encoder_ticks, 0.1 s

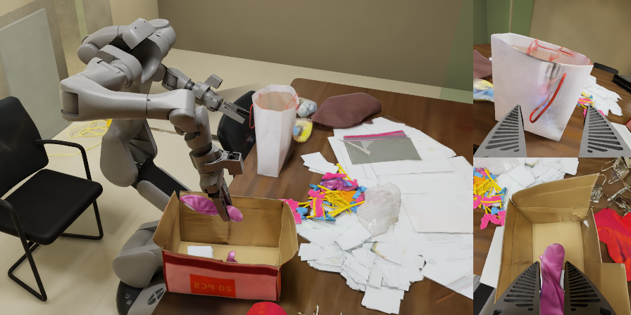R joints 87 -74 -156 -107 133 -67 -26, 457 -340 247, 24 12 -96, 23 -97 -7, 46. L joints 159 -18 -8 -166 -19 13 -16, 298 266 215, 93 2 -36, 14 -94 30, 119. Camera 902 -1456 1265, -29 77 -56, 94 35 0
3034,1209,268,830,3566,1282,1748,46,3857,1844,1961,162,1828,2192,1871,119

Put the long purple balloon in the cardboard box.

3044,1168,256,811,3527,1278,1749,14,3857,1844,1961,162,1828,2192,1871,119
